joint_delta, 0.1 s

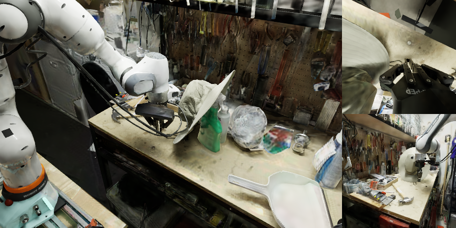R joints -8 4 -13 -137 3 144 -46, 472 -180 50, 2 1 -100, -36 93 0, 14. Camera -127 -695 693, 65 49 -58, 60 -80 0

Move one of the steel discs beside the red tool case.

R501486499494483486518486
